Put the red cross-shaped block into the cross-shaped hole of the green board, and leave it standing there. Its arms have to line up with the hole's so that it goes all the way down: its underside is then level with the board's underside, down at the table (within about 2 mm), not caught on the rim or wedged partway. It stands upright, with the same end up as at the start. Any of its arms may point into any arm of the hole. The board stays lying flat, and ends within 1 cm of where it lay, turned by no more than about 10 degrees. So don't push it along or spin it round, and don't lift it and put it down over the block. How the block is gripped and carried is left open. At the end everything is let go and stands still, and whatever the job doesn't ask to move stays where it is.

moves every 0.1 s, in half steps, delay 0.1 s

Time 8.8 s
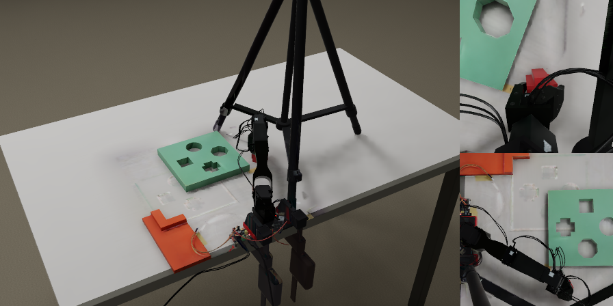C536 R516707544499599517555486582043

R500492500504472494490
R500492500502472494490
R500496500500470494490
R500498502500470494490
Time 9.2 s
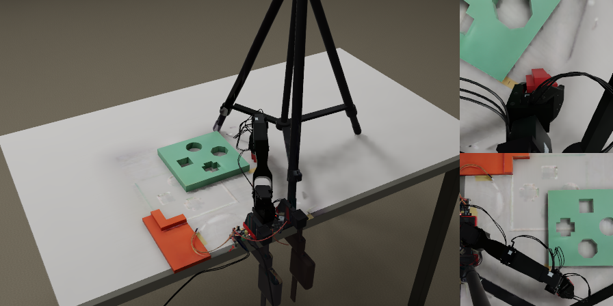C536 R516706544499598518534484593043

R502502500498472494490
R502502500500472496490
R500502500500484498514
R500502500498498500511
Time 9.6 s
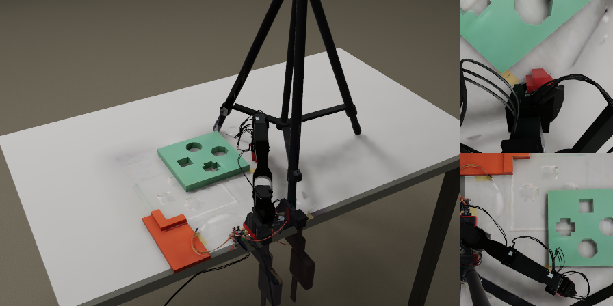C536 R516707543499599515515486598043

R504500498502518502514
R506500496508534505510
R500498496506534506506
R494496498504532506500
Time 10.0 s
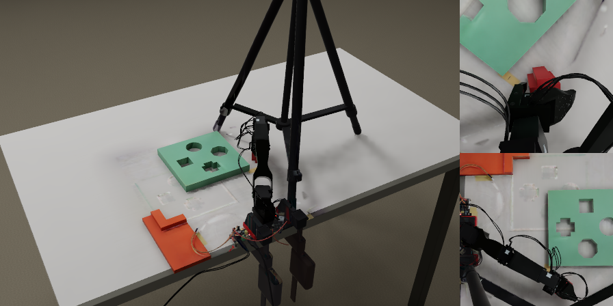C536 R516707542499599516532486593057

R492496503507534508500
R494496504507534508500
R492500505505532508500
R492502505505532508500
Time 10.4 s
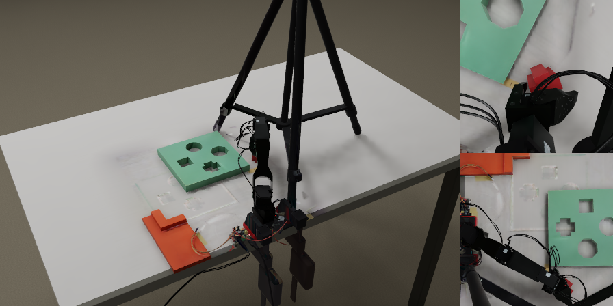C536 R516707542499598518558486581058

R492500505505532508500
R492498505505532508500
R492498507505532508500
R494500506505532508500
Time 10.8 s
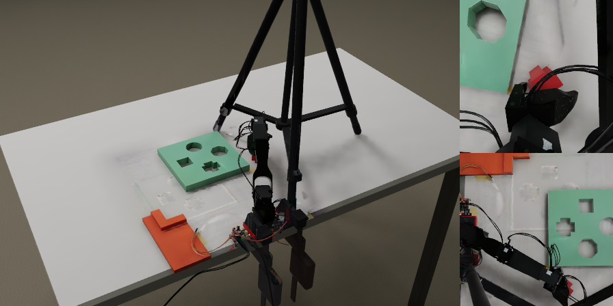C536 R515707543499598521577488563058

R494500504503532508500
R494500504503534508500
R494500504503532508500
R496500504503532508500
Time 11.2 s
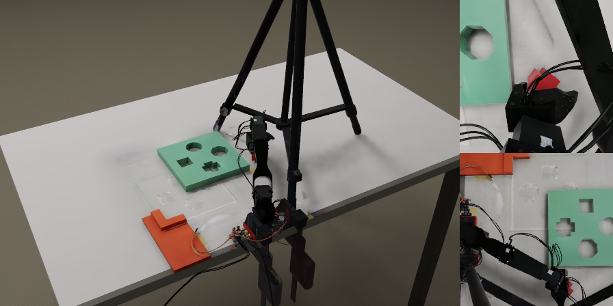C536 R515707544498597524591492541058

R496500506505534510500
R496500506505532510500
R496500504503532510500
R498500506503534510500
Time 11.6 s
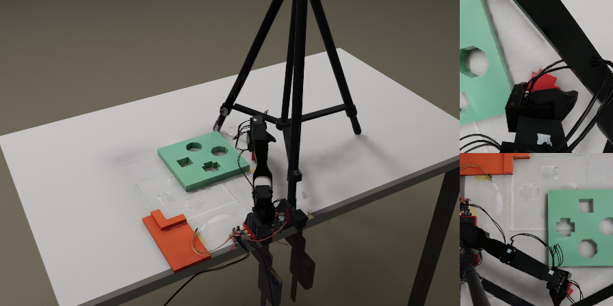C536 R515707545498596527599497516058

R500500506503534510500
R502500504503534510500
R502498504507532510495
R502494506511528509495
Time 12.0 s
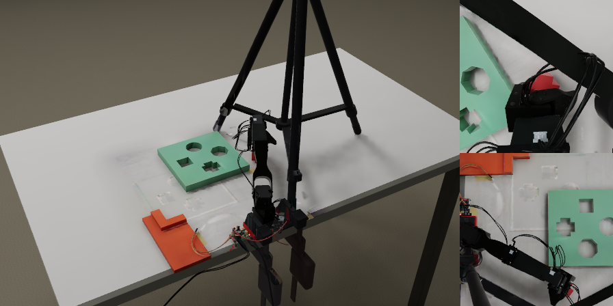C536 R515707546498596529600504492057

R500496504508514505500
R500494504506504502500
R500496502
hold
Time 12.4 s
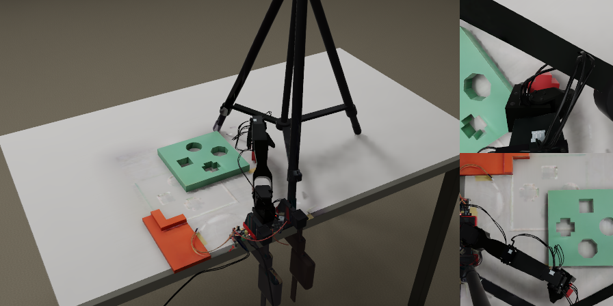C536 R515707546498595531599506487054

hold
hold
R502496502504502500493
R506496502506500500493
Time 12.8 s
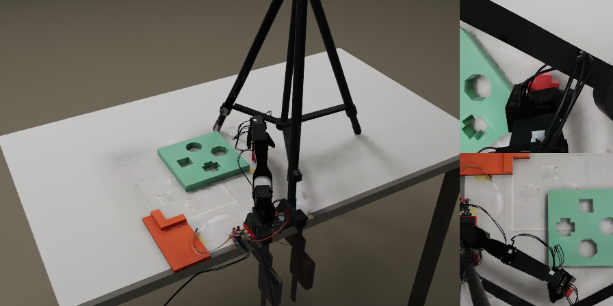C536 R515707546498595532599507486052

R504496502504500500460
R502498500500500500460
R500500500500500500460
R500502500500500500460
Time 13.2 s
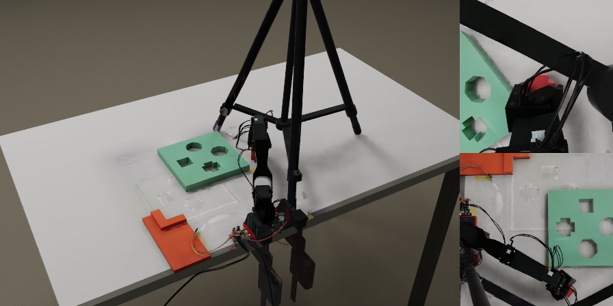C536 R516706547498594534599507485041

R500500500500498500460
hold
R500502498498500500490
R500492498
R500482500
R500464502508500499490
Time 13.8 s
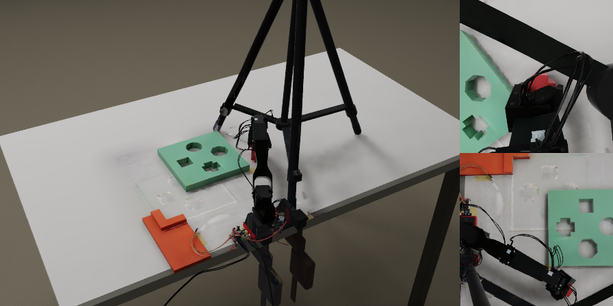C536 R516704546498594534599507485041

R500456502516500499490
R500472502512500499490
R500488502
R500494500
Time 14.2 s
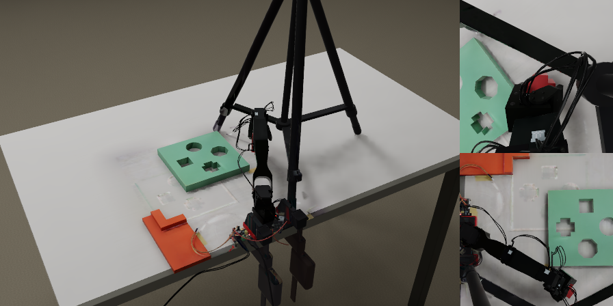C536 R516698547498591540599508485041

hold
hold
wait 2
R472496496500484500490
R443492492500470500490
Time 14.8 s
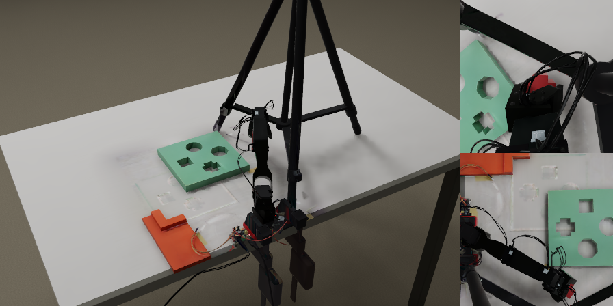C536 R515699546498592539599508487041

R433490486500464500490
R439488484500468500490
R441492480500468500490
R442494478502466500490
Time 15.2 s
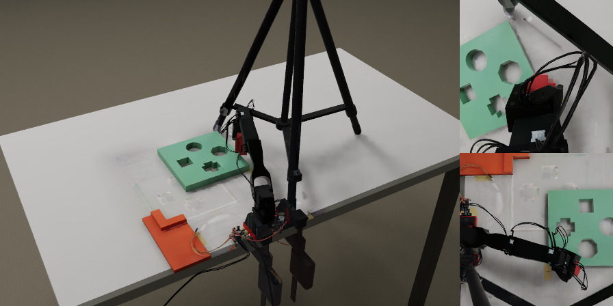C536 R502698543490594534599507511041

R446496473500466500490
R448494471502468500490
R469494482504480502490
R475494484504484502490
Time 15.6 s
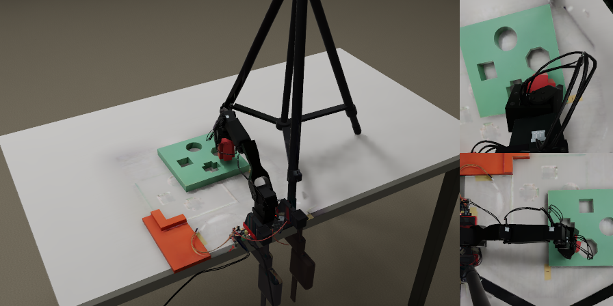C536 R492698537484594530595506530041

R469496478502480500490
R469496478502478502490
R481494487504488502490
R485496489504490502490
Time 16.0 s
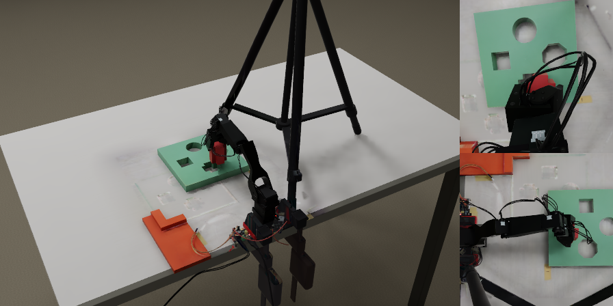C536 R488698534482595527591506541041

R483498489504488502490
R485496489504488502490
R487496489502490502490
R490496493502492502490
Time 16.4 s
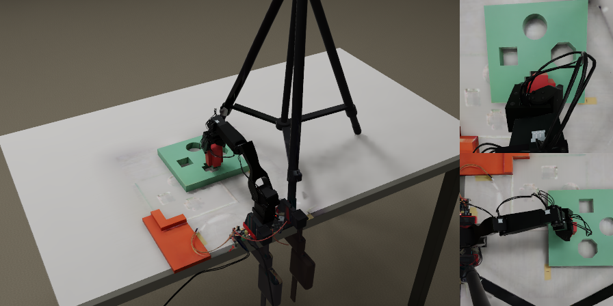C536 R485698531481595525588506547041

R494502498
R496508500
R496508498
hold
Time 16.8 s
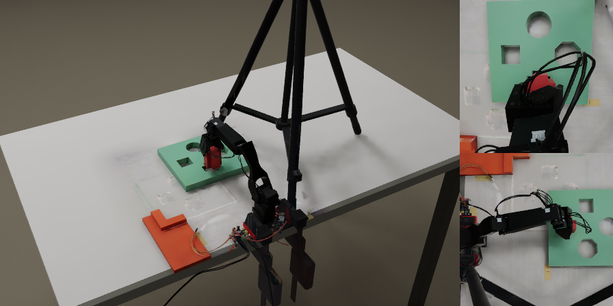C536 R485700531481595525588505548041

R496496500
R496496500504498504490
R496496500
R496496500
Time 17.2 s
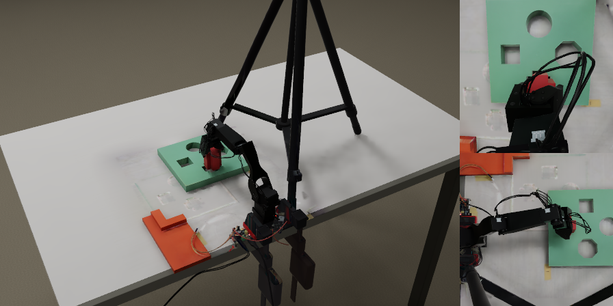C536 R485701531481595525588505548041

R496494500
R498494500
hold
hold
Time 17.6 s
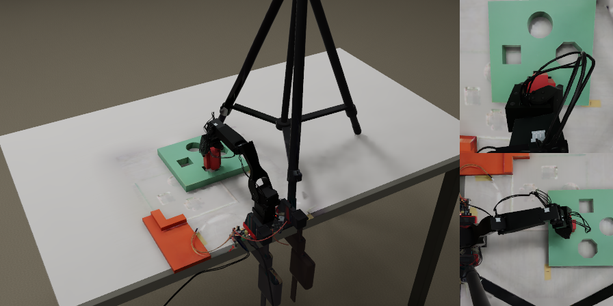C536 R484700531480594526587506549041

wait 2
R498504500
R498506498498500498490
R500506496
R500506496496498496490
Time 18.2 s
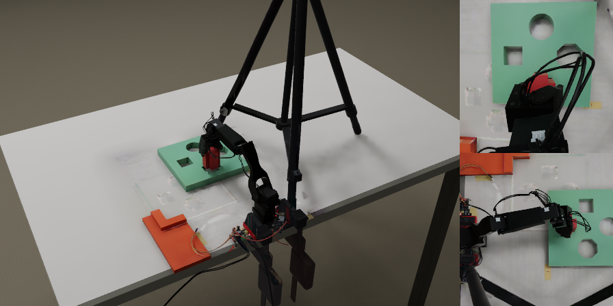C536 R484700531479594526587506549041

R500506498498498498490
R498506502500500500490
R500508500
R500512500
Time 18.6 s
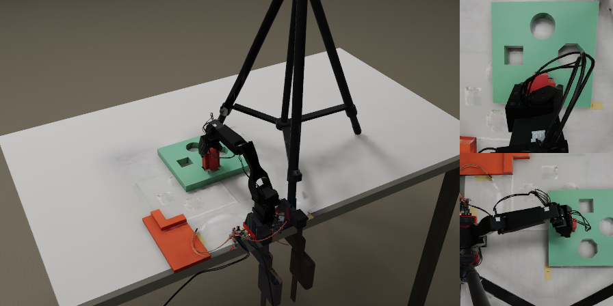C536 R483701531478594527586506550041

R502514500
R500512500
R500508500
R502504500
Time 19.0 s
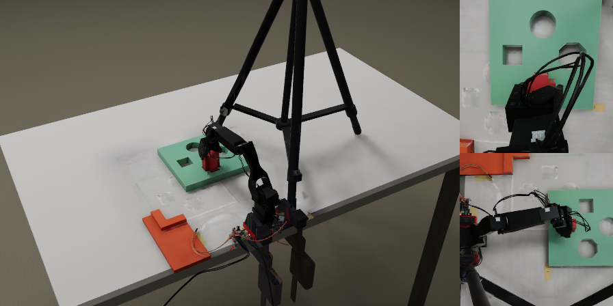C536 R484703531479594526586506550041

hold
hold
hold
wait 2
R500510500
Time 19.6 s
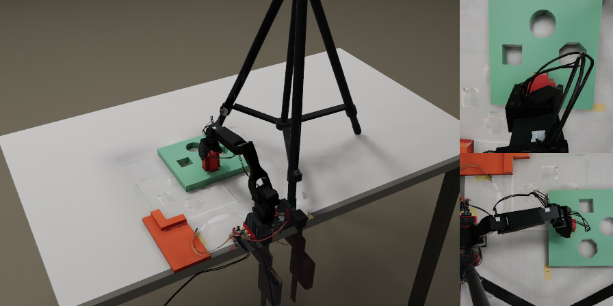C536 R484703531479594526586506550041

R500514500
R500514498
R500514498
R502516500
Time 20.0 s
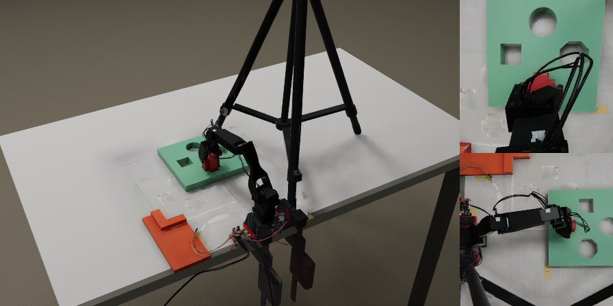C536 R484705531479594526586506550041

R502516500
R502510498
R500506500
R500504500
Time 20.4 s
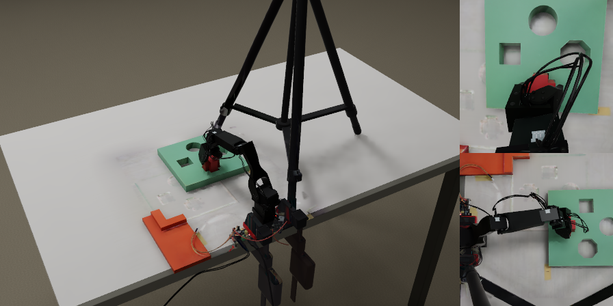C536 R484706531478594527586506550041

R500504500
R500506500
R500504500
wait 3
R500502500498500498514
R500502500498500498507
hold
hold
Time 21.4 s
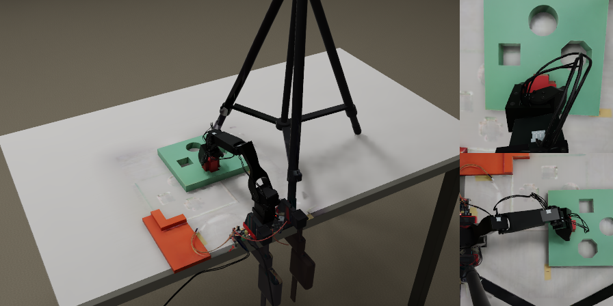C536 R483707531478594527586506550047

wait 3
R498486498502498502506
R496472494504496504506
R501458488506498506505
R509450481509498507500
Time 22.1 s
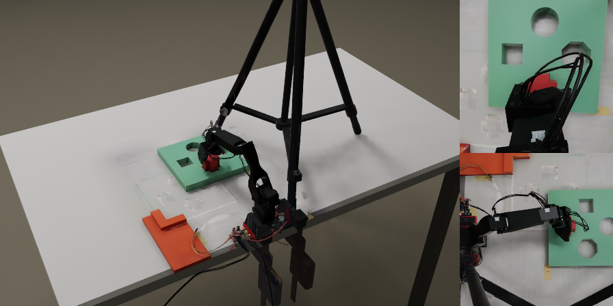C536 R483702530476593529585506552052

R524452466509498507500
R537458452509498507500
R524476468506498506500
R505494492
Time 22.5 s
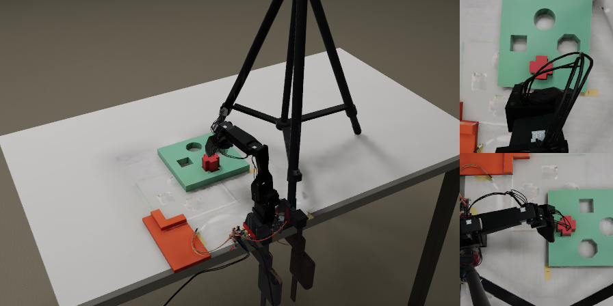C536 R488694523471590534585507553053

hold
hold
hold
hold
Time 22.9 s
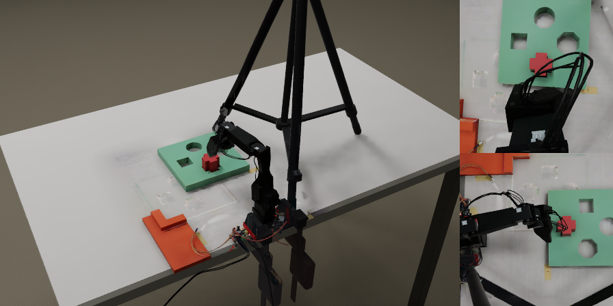C536 R489694523472590533585507553053

hold
hold
hold
hold
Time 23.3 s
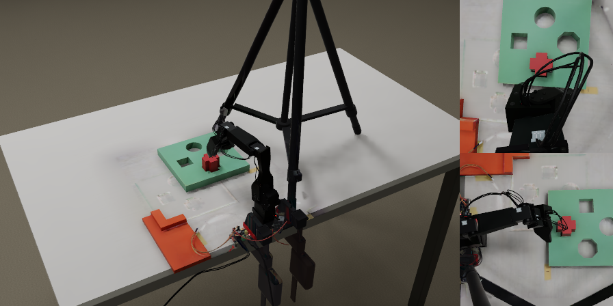C536 R489694523471590533584507553053

hold
hold
hold
hold
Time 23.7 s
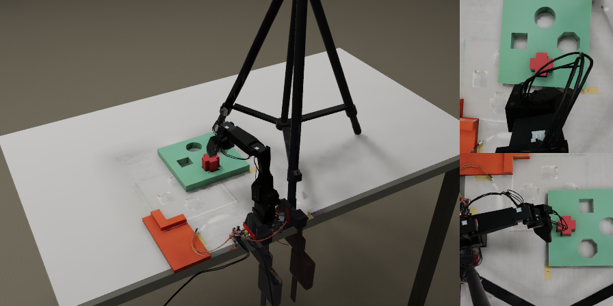C536 R488694523472590533584507553053

hold
hold
hold
hold
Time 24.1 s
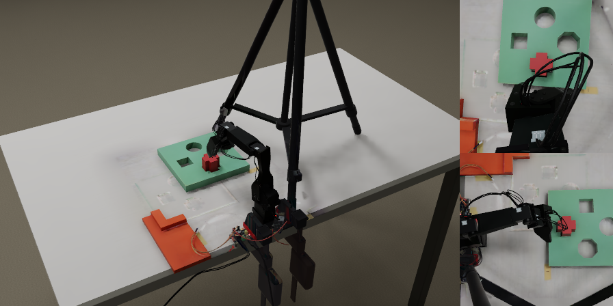C536 R488694523472590533584507553053

done
